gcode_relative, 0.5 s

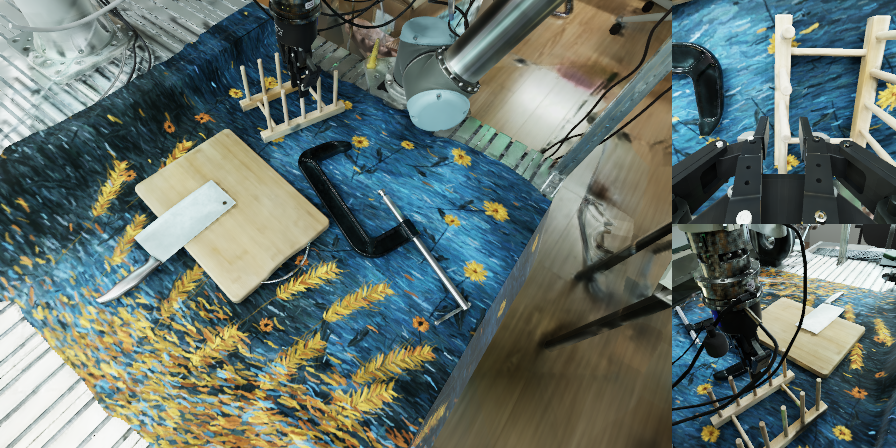R 270 -138 110, 1 0 -100, -35 -94 0, 30. Camera 737 296 655, -41 -28 -87, -61 79 3

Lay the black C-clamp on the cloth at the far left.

G91 G1 X0.1 Y0.0 Z36.6 A-0.1 B0.0 C0.0 S56.3
